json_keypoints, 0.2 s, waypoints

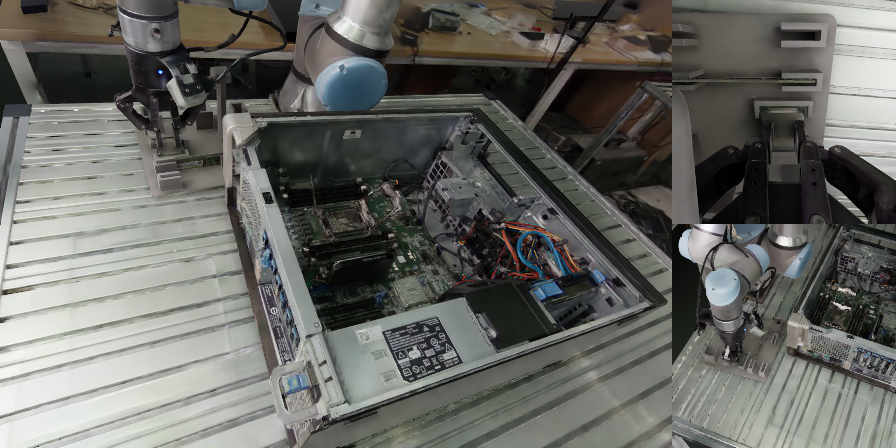R 106 -314 38, 0 -1 -100, 9 -100 1, 20. Camera 699 -318 486, -56 38 -73, 36 91 20
{"arm": {"points": [106.2, -313.5, 158.5, 104.3, -294.2, 38.4, 108.1, -334.1, 38.6]}}

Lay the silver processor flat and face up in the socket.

{"arm": {"points": [106.2, -313.5, 156.8, 104.3, -294.2, 36.7, 108.1, -334.1, 36.9]}}
